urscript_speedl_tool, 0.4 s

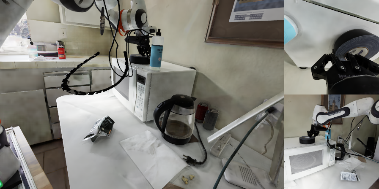R 43 128 968, 25 93 28, -68 -4 73, 43. Camera 468, 3 37 93, 100 -8 0

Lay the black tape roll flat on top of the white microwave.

speedl(in_tool([0.001, 0.000, 0.000, 0.00, 0.00, 0.00]), a=5)
rq_move(246)
